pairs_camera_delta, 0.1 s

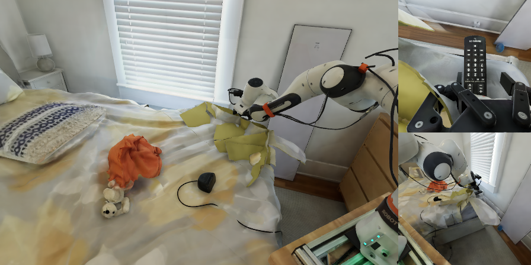R 271 -77 1305, 0 48 88, 99 10 -5, 70. Camera 712, 4 -83 -56

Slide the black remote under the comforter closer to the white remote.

position x=-14 y=+20 z=-6 rotation rx=+0.2 ry=-1.3 rz=-1.6 grip=-1
